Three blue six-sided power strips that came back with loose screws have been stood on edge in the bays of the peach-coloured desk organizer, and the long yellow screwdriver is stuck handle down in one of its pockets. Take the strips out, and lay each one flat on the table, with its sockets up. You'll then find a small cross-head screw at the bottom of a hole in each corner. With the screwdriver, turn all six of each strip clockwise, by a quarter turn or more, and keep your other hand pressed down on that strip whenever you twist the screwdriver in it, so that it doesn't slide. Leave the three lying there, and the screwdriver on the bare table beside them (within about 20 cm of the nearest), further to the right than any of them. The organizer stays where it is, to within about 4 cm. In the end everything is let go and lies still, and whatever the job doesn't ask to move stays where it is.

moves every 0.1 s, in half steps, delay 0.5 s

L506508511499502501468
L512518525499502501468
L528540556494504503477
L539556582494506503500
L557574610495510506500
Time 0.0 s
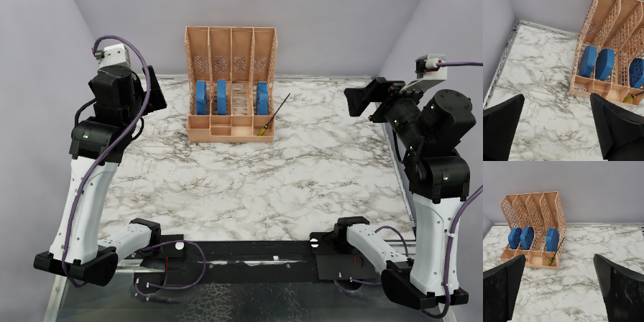C561 R578627369475506597596518524088 L440644378484533593598491520087

L564586625495510506500
L568590620499512507500
L568584615503512506500
L568584604507512507500
L570590601507512507500
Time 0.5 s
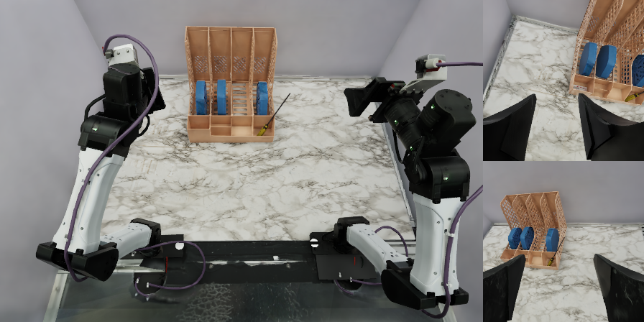C561 R578627369475506597596518524088 L444653386486539591598494518056

L569600588505512507500
L567602578505512507500
L555586564506510505500
L549570553509508505500
L536542541511506502500
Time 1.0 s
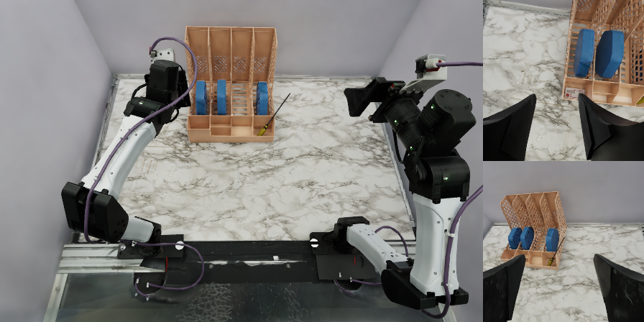C561 R578627369475506597596518524088 L455676405490548587599501511056

L528524534511504502500
L516504523511502500500
L511494518510500501500
L506490511510500501500
L506492508507500501500
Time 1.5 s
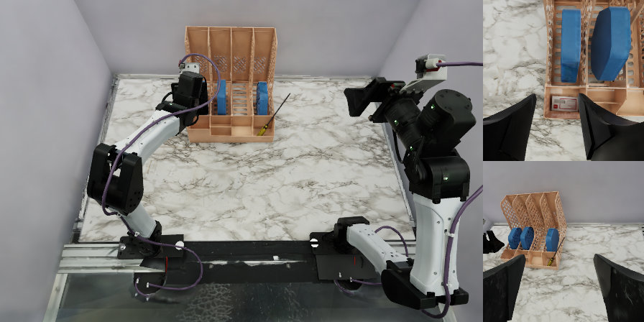C561 R578627369475506597596518524088 L467700416494553585600506503056

L505494507507500501500
L503494506
L502496504
hold
hold
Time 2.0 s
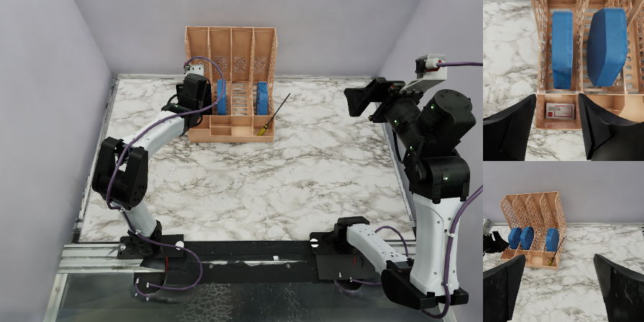C561 R578627369475506597596518524088 L468702418495551586600505503056

hold
hold
hold
L502514507
L502528518
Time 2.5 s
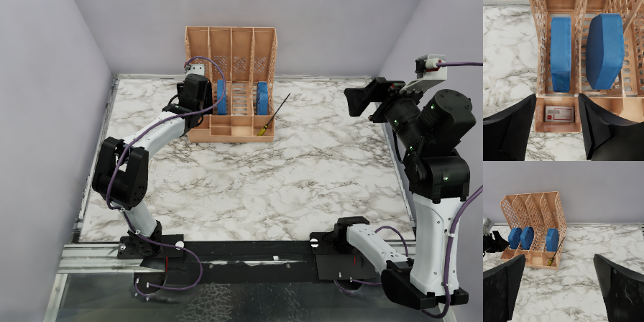C561 R578627369475506597596518524088 L469701419495549587600506503056

L501546537
L501560550497502500500
L498558561
L498542569
L497512571507502495500
L501490569512502492500
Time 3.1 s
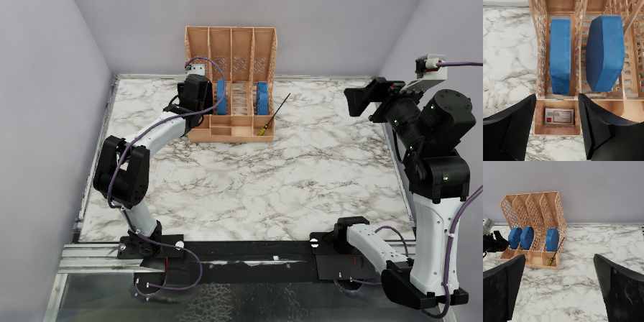C561 R578627369475506597596518524088 L470704421495548587600506503056

L505474551512502492500
L504472534510504493500
L502472524508502494500
L501474520507502495500
L501474520505502494460
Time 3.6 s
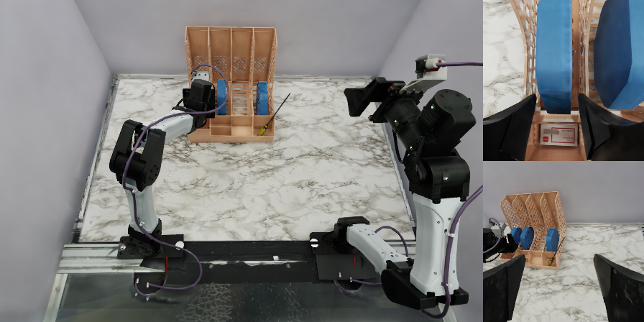C561 R578627369475506597596518524088 L469718428493553584600509502056

L499476518505502494460
L499478516504502496460
L498484511503500497470
L499484510504500498470
L500484508504498498470
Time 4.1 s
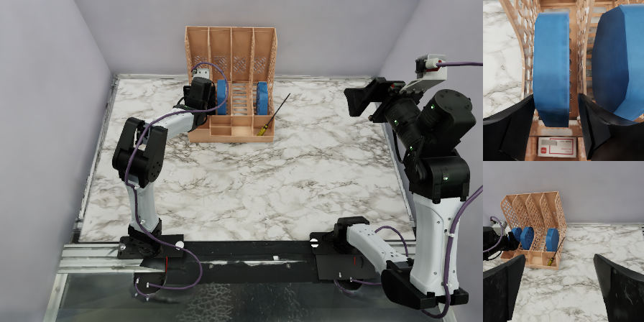C561 R578627369475506597596518524088 L470718431494551586600508502050

L500484506
L502486507
L500486506
L502490504
L500492503
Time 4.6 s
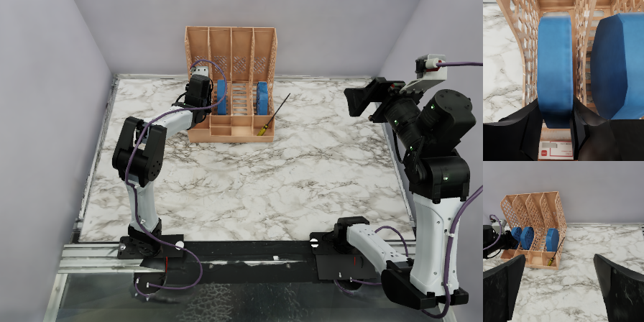C561 R578627369475506597596518524088 L470717433496551586600507500031

L500492503
L500492503
L500492503
L500494503
L500494503
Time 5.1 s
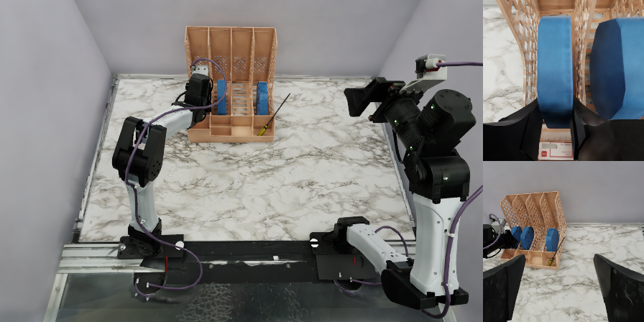C561 R578627369475506597596518524088 L470716433496551586600507501031

L501494501
L501494501
L501494501
L501494501
L501494501
L501496501
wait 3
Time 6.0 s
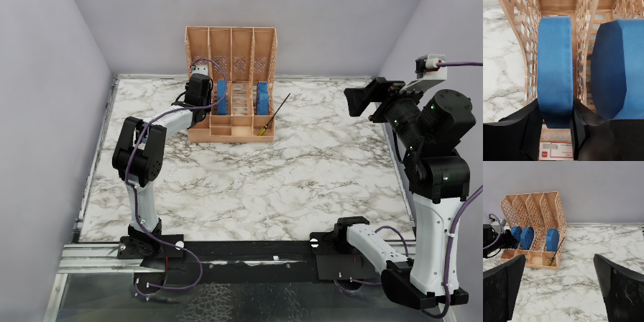C561 R578627369475506597596518524088 L469716433495550586600507501031

hold
L502470507504500498490
L505442513507500498490
L503402514508502497490
L502376507
L495352493
L494336480
L488350454493502502490
L484378428489502503490
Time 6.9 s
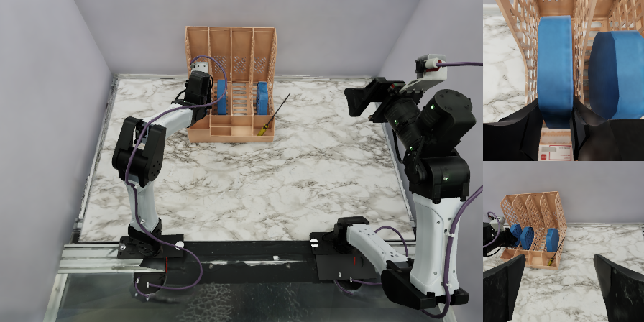C561 R578627369475506597596518524088 L470711436496547588600506502031

L479444388483502506490
L479494364480502506490
L494532342476514497490
L516554332473526486490
L537562319463552458490
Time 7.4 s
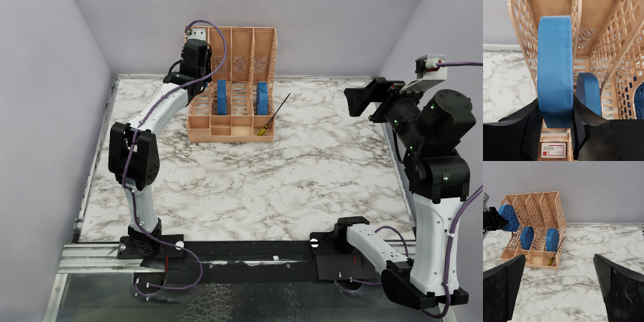C561 R578627369475506597596518524088 L471676438497539592600502502031

L552566305453574432490
L553572296437584415490
L547574293424584408490
L538578317417576415490
L537584330412572421490
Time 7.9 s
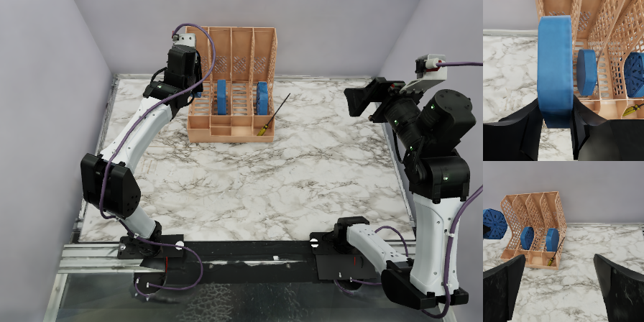C561 R578627369475506597596518524088 L468671415502543590600499498031

L525594355411560431490
L513602371411550437490
L510620401413540447490
L512628419415532454490
L519614436431526460490
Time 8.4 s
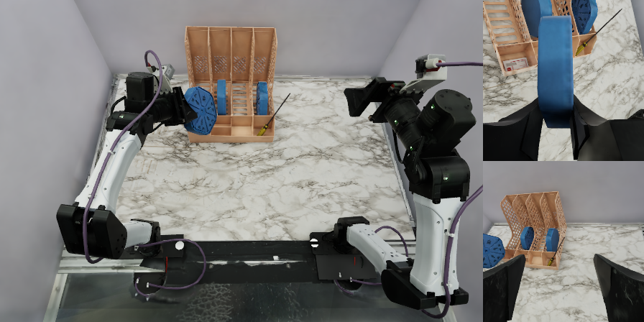C561 R578627369475506597596518524088 L467679384556552565581449471031

L523598442443522464490
L525576447458516466490
L525564452468512467490
L525560452473508467490
L525560449475508468490
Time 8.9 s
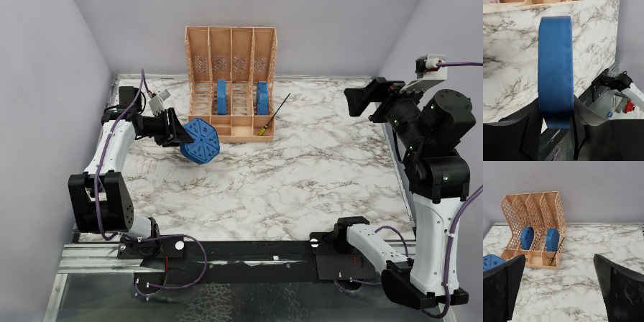C561 R578627369475506597596518524088 L464698377573559535567427485031

L525556444472508469490
L524552438471508470490
L523540440472506469540
L520538437473506473540
R492504514497500500468 L516544439472506477537
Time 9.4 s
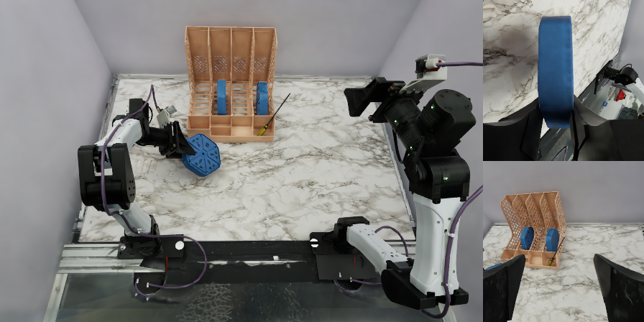C561 R578627369475506597596518524088 L464717376575561524564424491031

R484510529494500500468 L515540437469508477500
R466522566487502502477 L513536422467510477500
R454530597483506501500 L512534405464514477500
R443534624482510502500 L502522401462512476500
R437530638482514502500 L490510401459510476500
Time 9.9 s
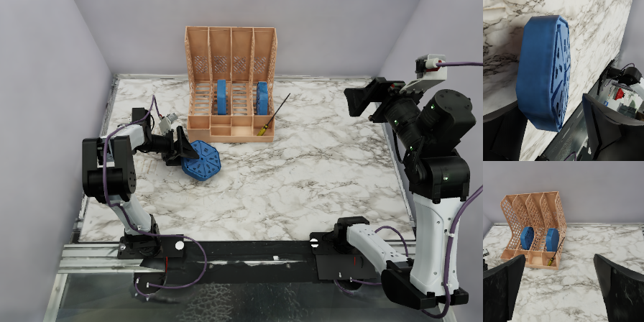C561 R578627369475506597596518524084 L464724376578558523561422491068

R432524633487516505500 L481490400452506472500
R424518623493516505500 L479472402446502470500
R414524605496516502500 L483442419447496472500
R409520596499516501500 L489418433448492477500
R403530587500516500500 L482390467469484498500
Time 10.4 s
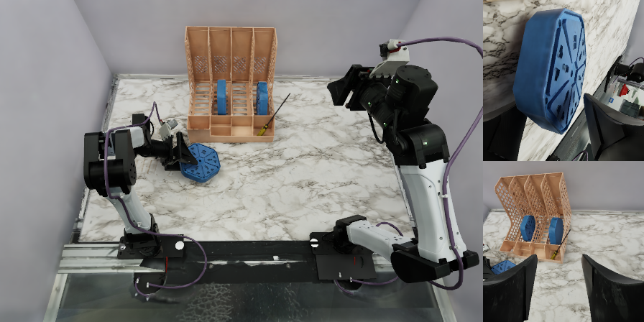C561 R568638384472523593595520524056 L461730373578559520562422490070

R400544582500516500500 L472370495491478519500
R395556569500514497500 L481330509520474535500
R392558561501514496500 L493308510537472540500
R390560551504514496500 L512306487539468531500
R390562543507514495500 L522318471538466521500
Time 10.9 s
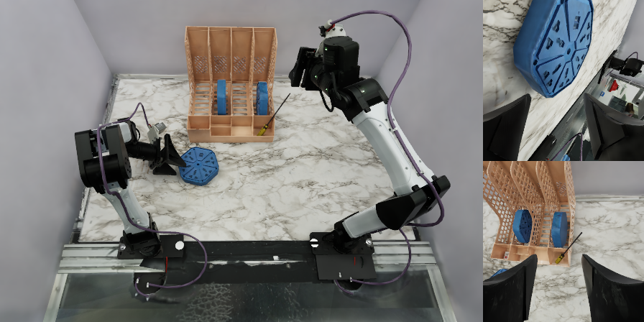C561 R548654407477541588597519517056 L452727370578560516561421499070

R391568530508514494500 L519338455534464510500
R391572524510514493500 L512348451534462504500
R392570517510514493500 L508366447533466500500
R394570514510514493500 L508378447532470497500
R411556513511514494500 L511410456522478496500
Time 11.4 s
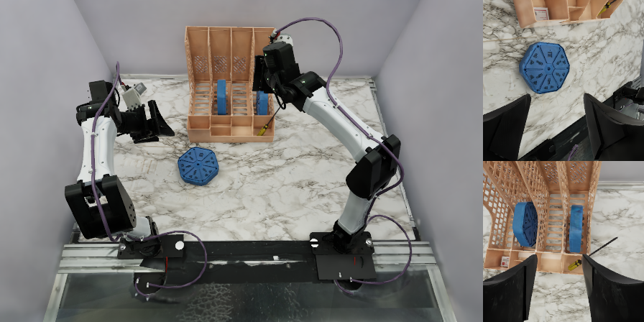C561 R522677419484552584599511513056 L447682379551562559584448482070

R427544511510512495500 L514438464515486495500
R451520512511512500500 L516474480501496496500
R468500511511512500500 L515502492493500496500
R486482509510512501500 L511530502483502495500
R495472509511510502500 L509544505479504497500
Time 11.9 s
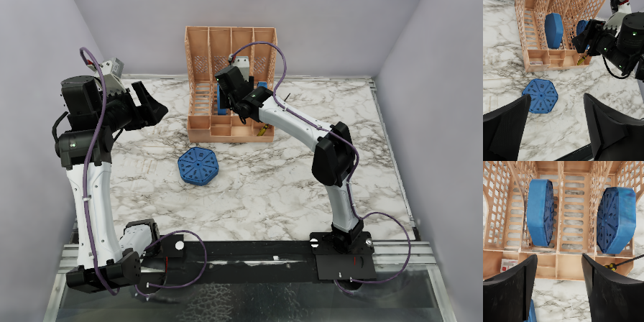C561 R502698419489555583599502512056 L448647369533535588590461481070

R503472503508508500500 L507548507477504498500
R507476501507506498500 L507550507477506498500
R506478500506506500500 L507550507477506498500
R503478500506506500500 L507552507476506497500
R503478500506504500500 L507550507477504498500
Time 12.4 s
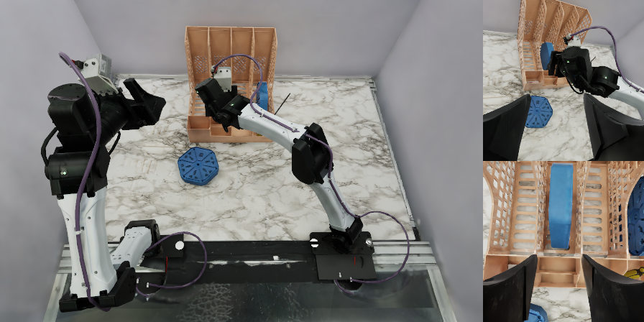C561 R492707420492554584600500509056 L451632363529519594591464479070

R501480499 L506548505477504498500
R501488499 L507538501483504498500
R503490500 L506526497490504499500
R503492500 L504512496
R503492500 L504500496
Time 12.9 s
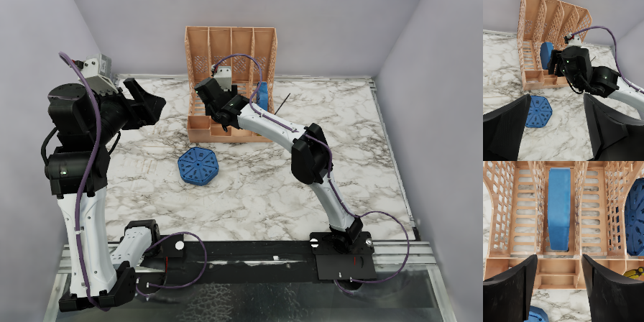C561 R492706421494553585600499507056 L451633363529521593591464480070

R500492500 L503494497
R501492501 L500492497
R501492501 L499494499
R500494500 L499496501
R500494500 L499496501
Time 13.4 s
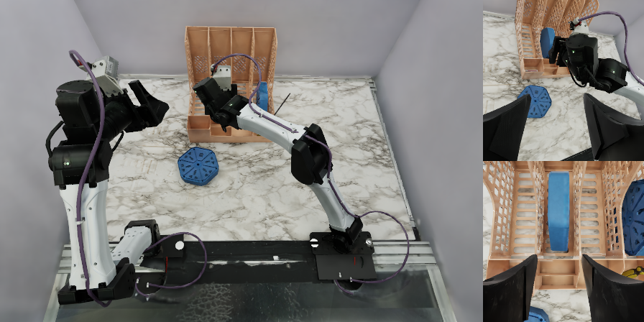C561 R492705420495551586600499506056 L451639364531529590590461482070

R500494500 L499496504
R500494500 L497496503
R500494500 L497496503
R500494500 L497496503
R500494500 L500496503
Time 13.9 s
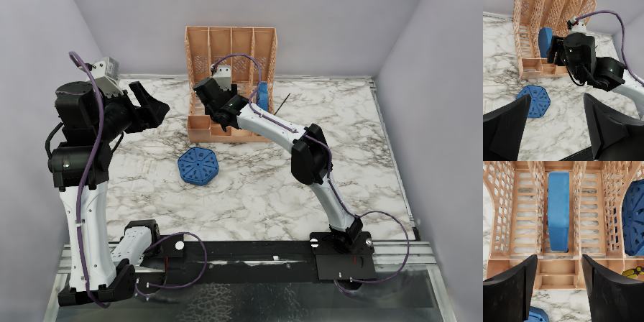C561 R492705420495551586600499506056 L452639363532529590590460481070

R500494500 L500496503
R500494500
R500494500
R500496500
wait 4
R499514513
R497526524500502500500
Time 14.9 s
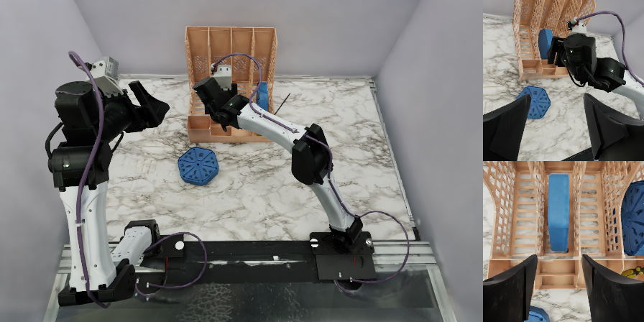C561 R492704420495551586600499506056 L452638363532528591590461480070

R493546546
R490568564
R493596581496502496500
R499618584493502493500
R500610571491500492500
R498592552494498492500
R496566531495496493500
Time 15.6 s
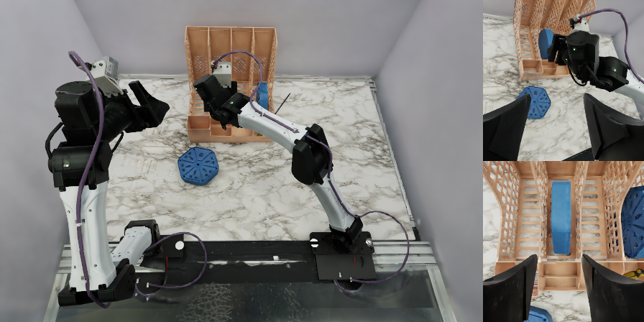C561 R491701422494549587600502506056 L452638364532528591590461481070

R496554516495496493500
R498552509494496495500
R498552509494498495500
R498552509494498495460
R500548508496500496460
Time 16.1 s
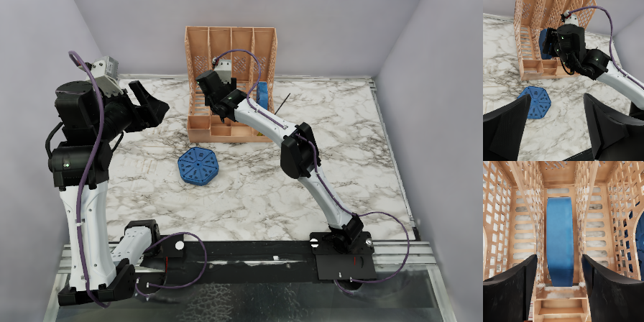C561 R491711435496549587600502504056 L451638364531528591590461481070

R503540506496500496460
R502532504496500499470
R500530503496500499470
R501530501496500499470
R500530500
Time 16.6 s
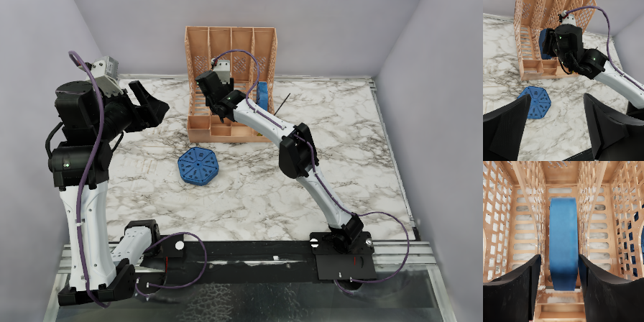C561 R490713436495550587600501505039 L451638364531528591590461481070

R503528497494500497490
R503528497494500497490
R503528497494500497490
R503528497494500497490
R503528497494500497490
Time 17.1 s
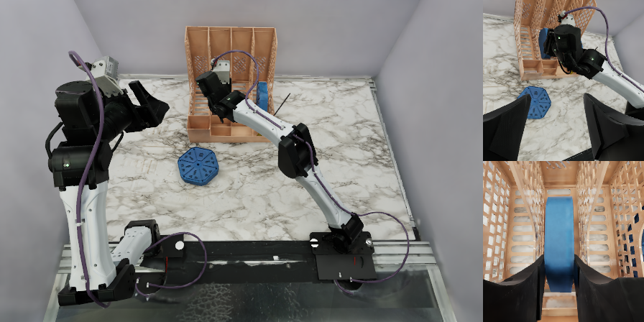C561 R490714437496549587600501505031 L451638364531528591590461481070

R503528497494500497490
R504528496494500497490
R504528496494500497490
R504528496494500497490
R504528496494500497490
R504528496494500497490
R504526496494500497490
R500500497499500499490 L501484487508500500500
R499470501504500501490 L502468474516500501500
R499428499511500502490 L505432439537500501500
R499386499520500502490 L507402413554500504500
R500334492530500503490 L508376374572500504500
R501282487538500503490 L510366354582500505500
R498258460544502508490 L511378347579500505500
R499236436549506512490 L511396355572502504500
R493260396545508517490 L508426385555500502500
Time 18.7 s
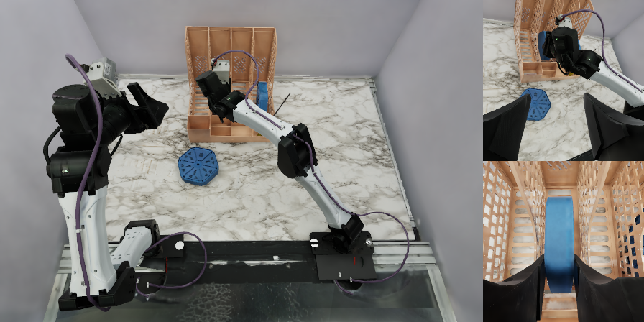C561 R490714437495548587600501505031 L452635360531522592590463478070

R486280367543508521490 L508448409543500501500
R467318355536480490490 L504472452524500500500
R455356357528454455490 L504490481510502501500
R423386371523430431490
R402410382518416419490 L502506504
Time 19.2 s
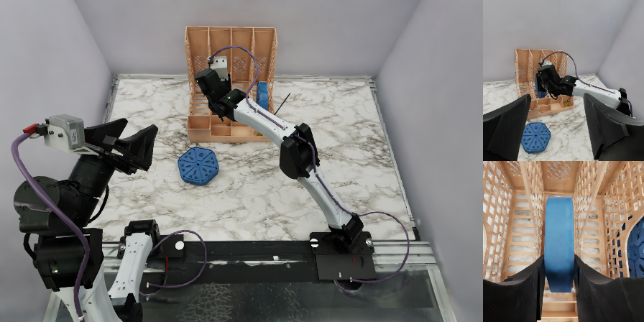C561 R491706434496545589599493508031 L454612329531474591591482464070

R385424391521408419490 L500508506
R374430400522406423490 L500508506
R372434409534406428490 L500508506
R369438409540404433490 L500508506
R374442403547404437490 L500508506
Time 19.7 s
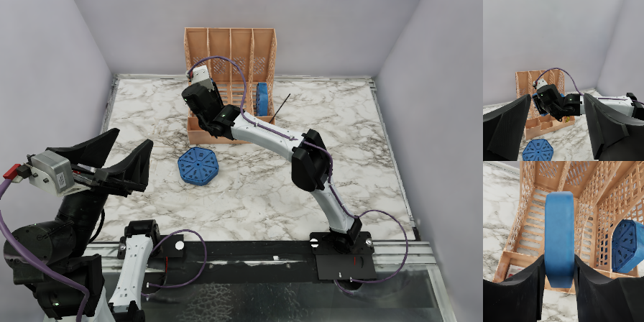C561 R482693414485538591591470528031 L455607319532461586591489461070

R361448394547398446490 L502506504
R355468377549396450490 L501504501
R352484363548394454490
R363494362544404464490
R377496370541416473490
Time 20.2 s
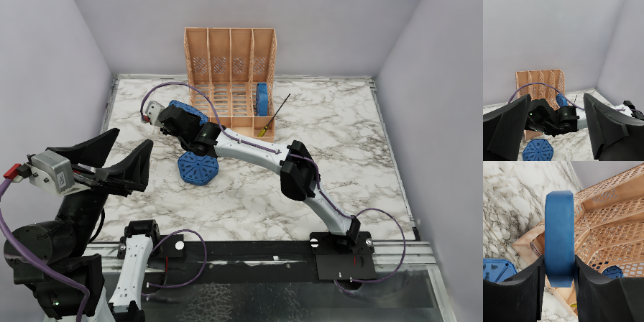C561 R459695400459548578536430562031 L455607319532461586592489461070

R404476403538438491490
R421452432534456507490
R439438463531472520490
R449446472524482525490
R467472483518490522490
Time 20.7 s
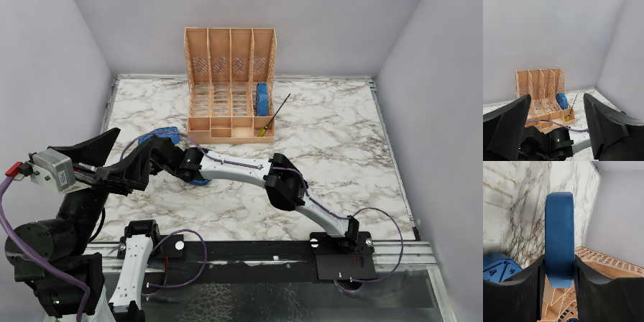C561 R432712376438560550462421549031 L455607320532461587591489461070

R477496484512494517490
R484508482509496511540
R492518482506498505540
R498522479503498503537
R498500479505498507500
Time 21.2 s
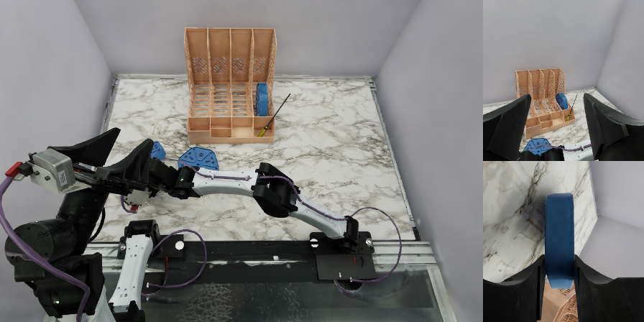C561 R424720368431558543451419532031 L455607320532461587591489461070

R489462482506500517500
R492470482505500513500
R501476479503500511500
R506480476503500508500
R524484465
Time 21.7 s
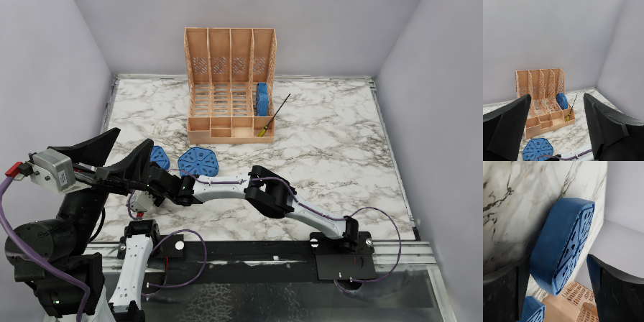C561 R424731367432558543450419530070 L455607320532461587591489461070

R543490453498500496500
R555496447497498489500
R556502443494498483500
R541502450492498485500
R528500458494498486500
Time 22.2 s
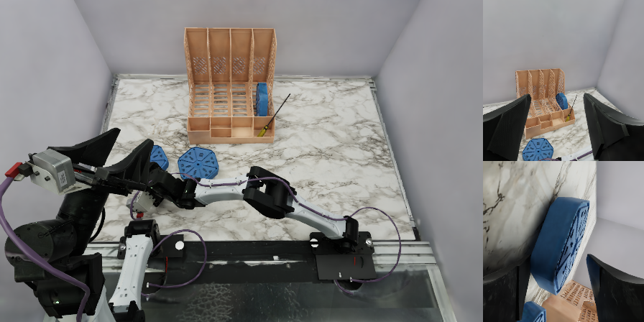C561 R424731368427550546458413527069 L455607320532461587591489461070

R520500464495500487500
R518500465495500487500
R518500465495500487500
R518500465495498487500
R516500468494498489500
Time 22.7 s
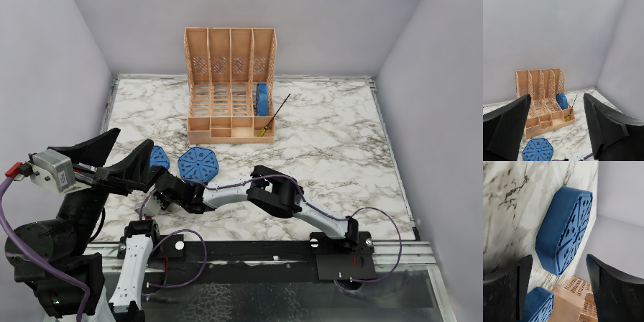C561 R430731364427550546457413526069 L455607320532461587591489461070

R510500477495498490500
R507498490495500493500
R504498498
hold
R500498503
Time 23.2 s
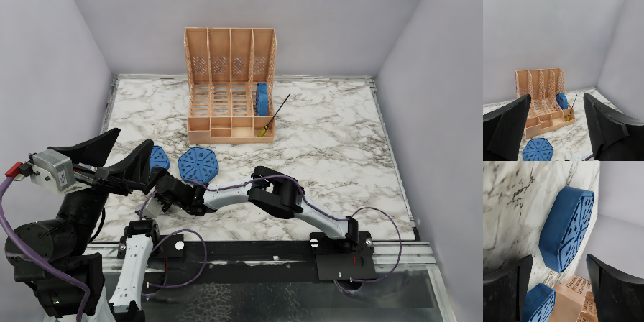C561 R431731362428552546456414527069 L455607320532461587591489461070

R497496503
R497496503
R497496503
R497498503
R497498503
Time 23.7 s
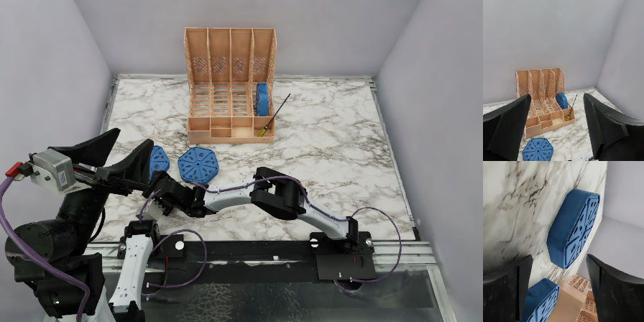C561 R433731360430555544452417528069 L455607320532461587591489461070

R497498503
R497496503
R509490502500498497500
R520484502498498493500
R520486502498498493500
R516486501
R506484503
R503484506
R500484506
R497484506504500504500
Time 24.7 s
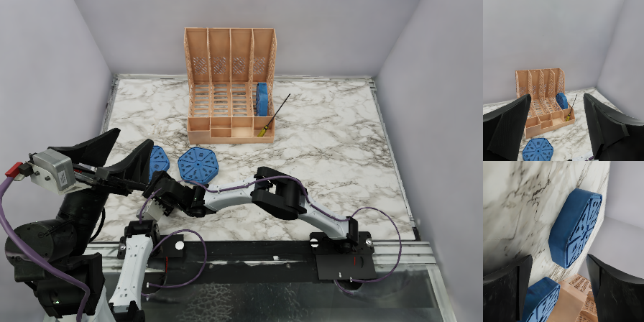C561 R434731359431558543450419529069 L455607320532461587591489461070

R496484507503500506500
R496484507503500506500
R495484506503500506500
R493484507503500506500
R493484507503500506500
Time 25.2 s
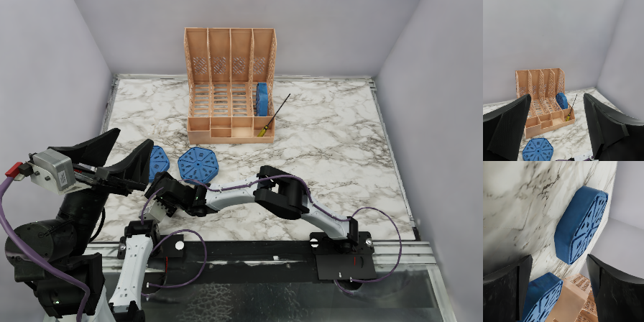C561 R435732358433561542447421530069 L455607320532461587591489461070

R493484507503500506500
R493486505503500506500
R493486502502500507500
R494488500
R496492499
R499494499
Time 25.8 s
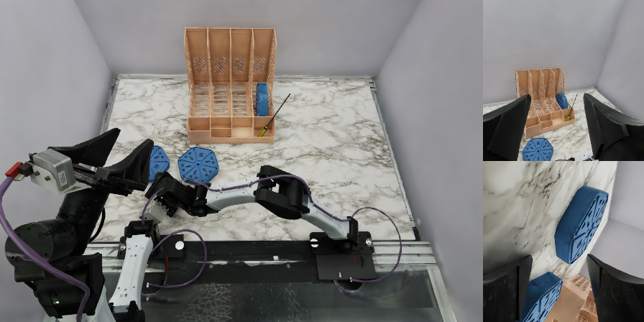C561 R436731358432561541447421529069 L455607320532461587591489461070

R499496499
hold
hold
R503484506
R506472514
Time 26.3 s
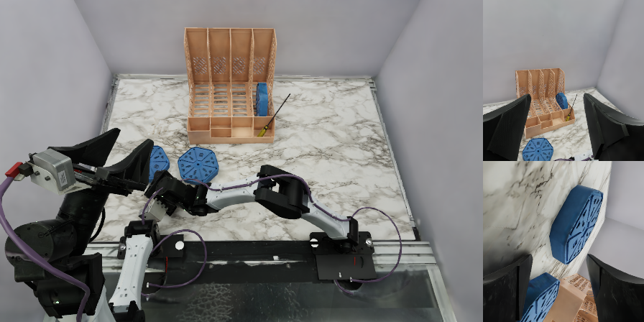C561 R435730359431559542449419529069 L455607320532461587591489461070

R512452525
R518442536
R536442550489514498487
R547442555476524502487
R573448565464544510490
R592450577454560520500
